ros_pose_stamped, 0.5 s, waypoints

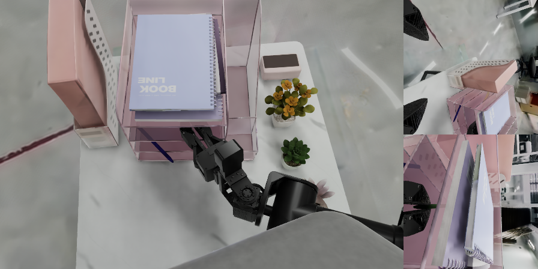R 509 29 162, 90 40 -19, 40 -91 0, 6. L 265 448 373, 75 -29 -59, -36 -93 -1, 92. Camera 142 33 885, 41 -4 -91, -11 -99 0
right_pose: {position: {x: 0.5092, y: 0.0287, z: 0.1619}, orientation: {x: -0.755, y: -0.158, z: -0.623, w: 0.133}}
right_gripper: {position: 0.0056}
left_pose: {position: {x: 0.2652, y: 0.4482, z: 0.3733}, orientation: {x: 0.877, y: -0.166, z: 0.444, w: 0.081}}
left_gripper: {position: 0.0924}

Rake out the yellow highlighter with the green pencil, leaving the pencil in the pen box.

right_pose: {position: {x: 0.5366, y: 0.0391, z: 0.1612}, orientation: {x: -0.756, y: -0.154, z: -0.624, w: 0.128}}
right_gripper: {position: 0.0000}
